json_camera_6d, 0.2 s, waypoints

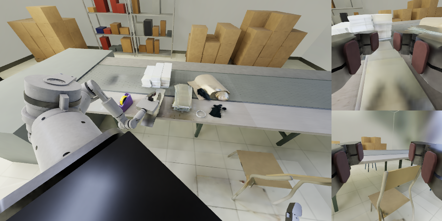R 598 434 453, 65 -62 44, 75 48 -45, 101. L -82 -166 1123, 33 -59 74, 93 32 -16, 41. Base. Head 42 46. Camera 782, 2 -69 -72
{"right": {"position": [0.598, 0.434, 0.453], "rotation": [-0.071, -0.625, -0.777, 0.753, 0.478, -0.453], "gripper": 0.101}, "left": {"position": [-0.082, -0.166, 1.123], "rotation": [0.141, -0.742, -0.656, 0.933, 0.320, -0.162], "gripper": 0.041}, "base": [0.000, 0.000, 0.000], "head": [0.730, 0.801]}

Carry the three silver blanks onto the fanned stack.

{"right": {"position": [0.599, 0.434, 0.453], "rotation": [-0.077, -0.622, -0.779, 0.757, 0.472, -0.451], "gripper": 0.101}, "left": {"position": [-0.121, -0.115, 1.059], "rotation": [0.281, -0.605, -0.745, 0.869, 0.490, -0.071], "gripper": 0.041}, "base": [0.000, 0.000, -0.003], "head": [0.730, 0.801]}
